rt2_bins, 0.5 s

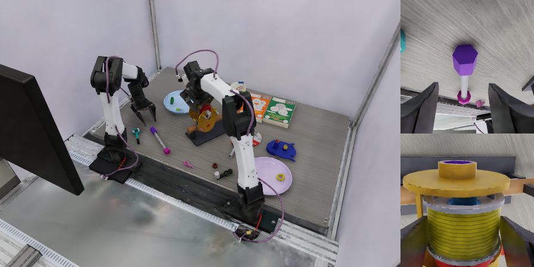R 320 61 177, 47 31 -82, 84 -45 31, 66. L 237 300 56, -4 -28 -96, 84 -53 12, 45. Camera -623 -412 1006, 65 33 -69, 45 -89 0

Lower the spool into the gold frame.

0 128 128 120 128 128 128 181 128 128 128 128 128 128 127
